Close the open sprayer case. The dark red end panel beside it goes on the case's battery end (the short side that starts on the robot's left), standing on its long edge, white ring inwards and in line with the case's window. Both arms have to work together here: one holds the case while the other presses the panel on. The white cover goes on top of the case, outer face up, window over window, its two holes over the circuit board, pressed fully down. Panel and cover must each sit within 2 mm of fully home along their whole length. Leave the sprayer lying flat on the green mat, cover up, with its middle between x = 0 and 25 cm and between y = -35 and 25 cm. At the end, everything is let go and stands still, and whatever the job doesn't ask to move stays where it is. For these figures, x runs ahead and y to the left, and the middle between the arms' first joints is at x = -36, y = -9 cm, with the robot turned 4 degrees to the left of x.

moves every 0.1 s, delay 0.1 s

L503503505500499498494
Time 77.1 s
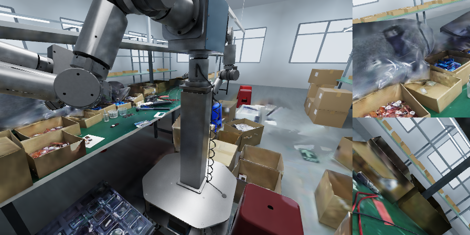C521 R526527574417533545452500412162e591525538 L399529386417537541531469590168e442519341

L507507510500497495494
L515513521501494491490
L521519531502491488492e531518513
L527524541503489484489e541519518
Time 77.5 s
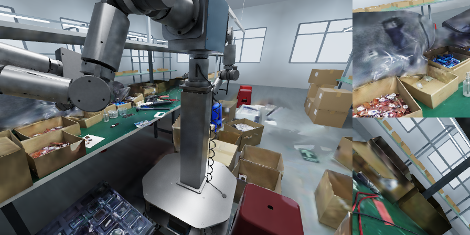C521 R526527574417533545452500412162e591525538 L402532392417543536522465591157e447522347

L532529546502488480491
L533529549503486479489
L534529549503485479492
L534528548503486478489
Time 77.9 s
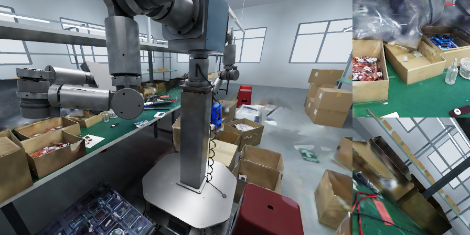C521 R526527574417533545452500412162e591525538 L415544412427565522492460591140e466528359

L534528549503486478491
L533527548503485479489
L535527549504485478492
L535527548503486478489
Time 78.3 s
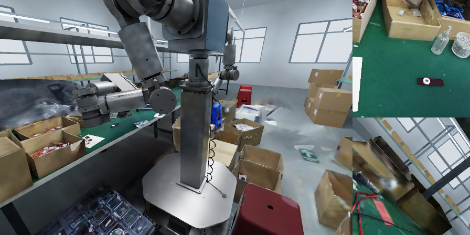C521 R526527574417533545452500412162e591525538 L428557432447584511460464584123e487526374

L534527549503486478491e537480522
L534527549504486478489e532480516
L535526549503486479491
L529522542502488482489
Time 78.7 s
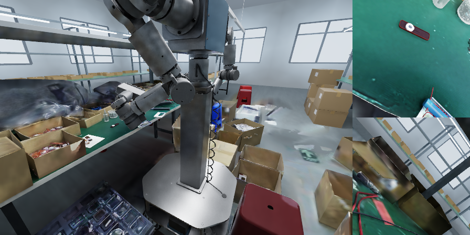C521 R526527574417533545452500412162e591525538 L441569452474596506433478571107e502518384

L528519537503491484492
L520513526502495490500
L512507515501497494500
L506502508500498496500e502501495
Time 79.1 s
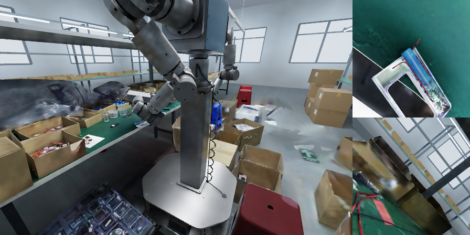C521 R526527574417533545452500412162e591525538 L450577465492599506422489562097e507514386

L503499503e501502496
L502499501
hold
hold
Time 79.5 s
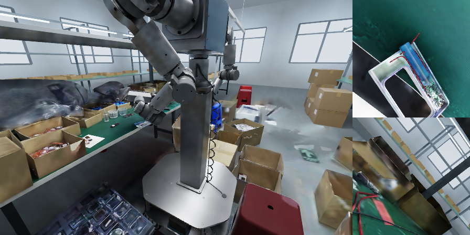C521 R526527574417533545452500412162e591525538 L451577467493600506421491561097e506515385

hold
L496505500
L491510498501499500500
L482520496501497500500
L474528495500496500500e470517490
L481527496e472516487
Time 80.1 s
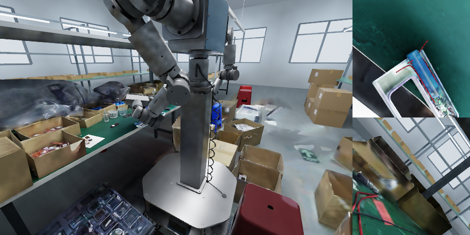C521 R526527574417533545452500412162e591525538 L446584465494600507419491558097e501517385

L487524496
L496518499
L500512500
L500505500
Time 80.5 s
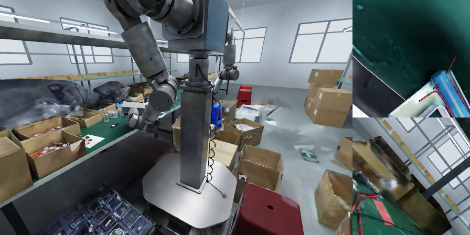C521 R526527574417533545452500412162e591525538 L441593464493600506419491557097e492522382

hold
hold
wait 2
L499501502500500500491
L497501503500500500491
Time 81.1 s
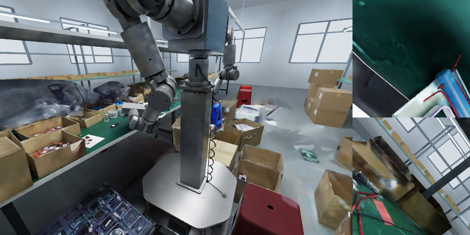C521 R526527574417533545452500412162e591525538 L441594464493600506419491557094e491522382

L496501503500500500487
L496501503500500500489
L496501504500500500487
L496501504500500500490e493502495
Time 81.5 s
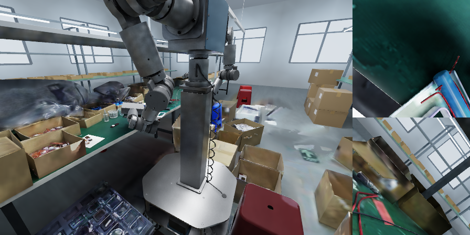C521 R526527574417533545452500412162e591525538 L439594466494600507419491557076e488522383

L497501503500500500493e494503494
L498500501
L499500501
hold
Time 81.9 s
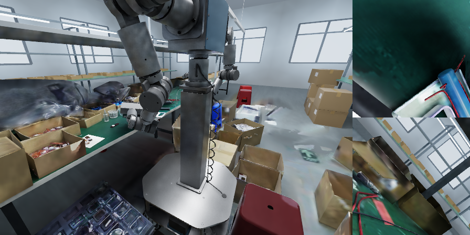C521 R526527574417533545452500412162e591525538 L438594467494600507418491557067e486522382

hold
hold
L502500502500498500500
L503500504500495500500
L507499510500490500500
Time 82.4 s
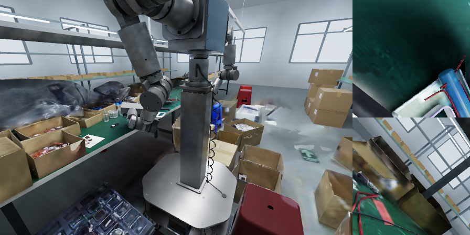C521 R526527574417533545452500412162e591525538 L438594467492600506417490556067e487521383

L510499514500486500500
L513499517501484499500
L514499520501482499500e508485518
L511500515501487498500e501493507
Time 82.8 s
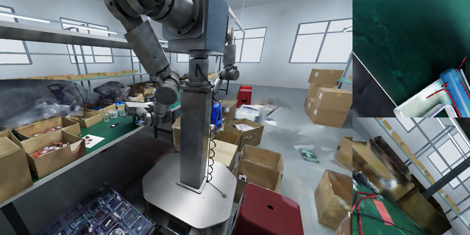C521 R526527574417533545452500412162e591525538 L441595473490599504407489535067e494516391

L510497512501494499500
L504499505
L500499502
hold
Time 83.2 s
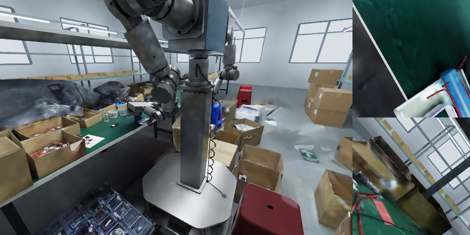C521 R526527574417533545452500412162e591525538 L444595476491600504404491525066e494514393

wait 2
L500499501500500500512
L500498500500500500512
L500494500500501499514
L500490500499501499509
